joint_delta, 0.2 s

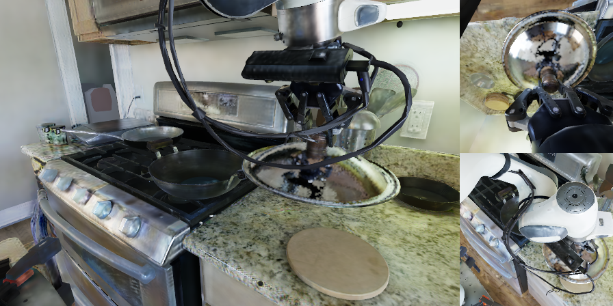R joints -9 -4 -20 -137 17 151 -41, 498 -262 234, 34 -1 -94, 3 100 0, 43. Camera 61 -418 355, 73 60 -32, 63 -77 -1

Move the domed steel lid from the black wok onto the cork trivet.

R494554483519564521424460
